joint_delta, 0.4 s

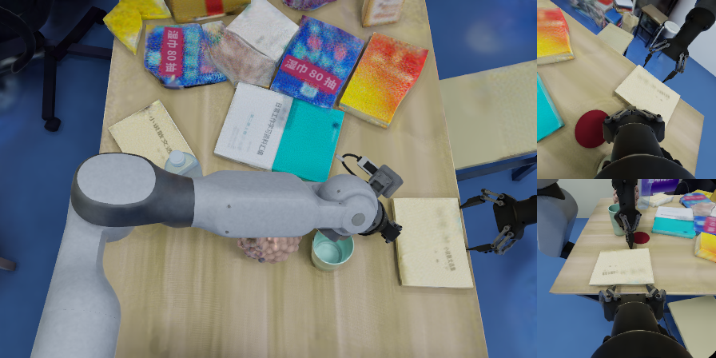R joints -5 17 -47 64 31 22 -81, 399 -431 21, -2 59 -81, 100 3 0, 90. L joints -19 -90 76 -82 -124 33 -31, 400 -280 28, 9 -49 -86, -77 -59 25, 0. Camera 141 -11 986, 36 0 -93, -1 -100 0

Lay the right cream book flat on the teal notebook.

R533496484530527491488500 L473496485480471490497500
